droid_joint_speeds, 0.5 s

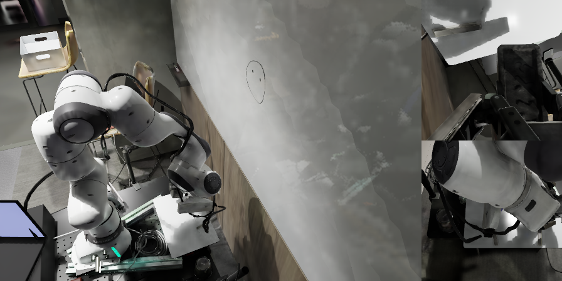R joints -8 -3 2 -157 49 124 -126, 312 101 147, -19 65 -74, -95 6 29, 45. Camera 153 -658 1107, 28 69 -67, 93 -38 0

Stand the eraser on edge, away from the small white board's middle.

[-0.08, 0.35, -0.07, 0.19, 0.07, -0.30, -0.81, 0.95]
